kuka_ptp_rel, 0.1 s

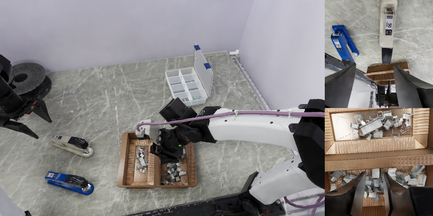R joints 42 79 42 -22 -19 -29, 191 -76 52, 13 57 -81, 97 -23 0, 27. L joints 7 109 97 -85 8 -53, 315 293 138, -10 -16 -98, 87 -50 -1, 59. Camera -137 -12 711, 62 -11 -77, -18 -98 0

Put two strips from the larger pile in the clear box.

R: PTP_REL {A1 -0.02, A2 -0.05, A3 -0.02, A4 -0.05, A5 -0.02, A6 -0.12}
R: GRIP(25.6)
L: GRIP(60.0)
